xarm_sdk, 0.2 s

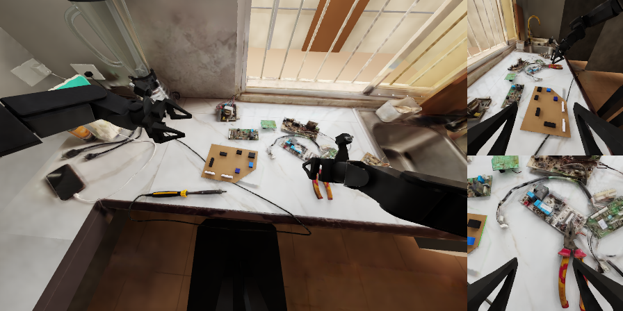R 413 -259 80, 54 12 -83, -2 -99 -15, 79. L 496 174 198, -7 -98 -20, -100 5 7, 79. Base. Camera 218 24 492, 50 0 -87, 1 -100 0
right.set_servo_cartesian([412.6, -259.2, 79.9, -169.7, -32.3, -6.6])
right.set_gripper_position(671)
left.set_servo_cartesian([495.6, 174.2, 197.6, 160.0, -78.0, -73.5])
left.set_gripper_position(669)
base.move(0.0, 0.0, 0.0)

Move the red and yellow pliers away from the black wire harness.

right.set_servo_cartesian([393.8, -292.4, 67.5, -177.5, -36.5, -3.2])
right.set_gripper_position(679)
left.set_servo_cartesian([495.4, 174.0, 197.5, 160.0, -78.0, -73.6])
left.set_gripper_position(677)
